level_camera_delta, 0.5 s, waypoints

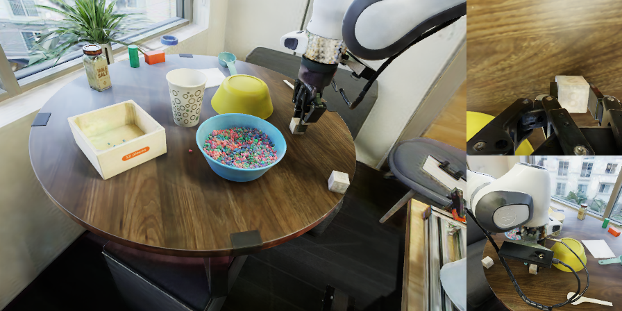R 209 350 542, 1 100 0, 14 0 -99, 30. Camera 376, 8 66 75, 99 -12 0

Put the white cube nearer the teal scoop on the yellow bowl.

R465432526500506501470
